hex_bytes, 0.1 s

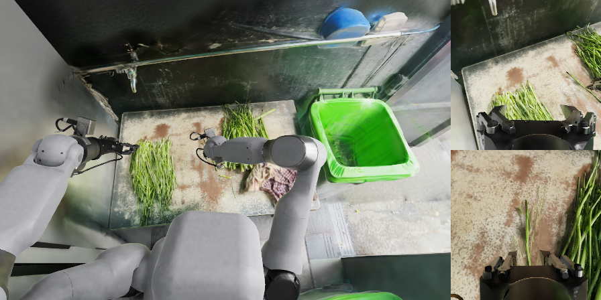R -61 1066 462, -14 94 31, 92 1 38, 36. L -355 775 379, 19 84 51, 95 -3 -31, 88. Camera 1112, 1 91 41, 100 -1 0

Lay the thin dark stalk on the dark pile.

8098078037FF7FE80B967800800800800800800000
